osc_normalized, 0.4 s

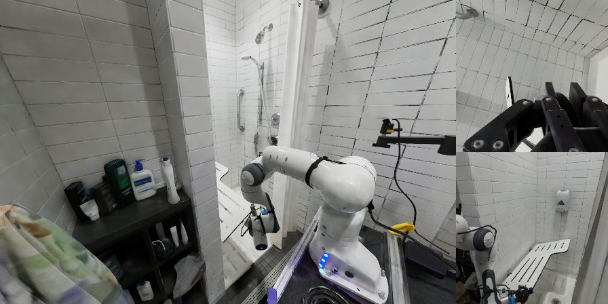R 522 -248 -214, 68 -73 -1, -22 -19 -96, 23. Camera -9 530 575, 67 -67 -33, -71 -70 -4

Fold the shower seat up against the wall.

[0.010, 0.104, 0.109, -0.143, 0.023, 0.001, 1.00]
